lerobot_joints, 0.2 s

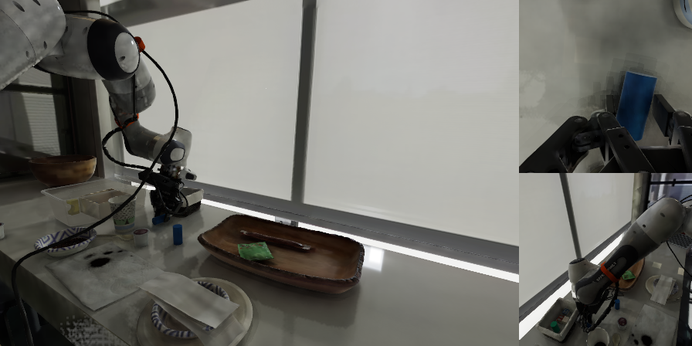R joints 18 49 6 -89 12 134 5, 608 305 23, -15 20 -97, -12 97 22, 41. Camera 1 -468 407, 85 49 -21, 50 -86 3
{"j1.pos": 17.8, "j2.pos": 48.8, "j3.pos": 5.7, "j4.pos": -89.0, "j5.pos": 12.1, "j6.pos": 133.8, "j7.pos": 4.6, "grip.pos": 47}

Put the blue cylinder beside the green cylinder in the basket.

{"j1.pos": 17.8, "j2.pos": 48.8, "j3.pos": 5.7, "j4.pos": -89.0, "j5.pos": 12.1, "j6.pos": 133.8, "j7.pos": 4.6, "grip.pos": 2}
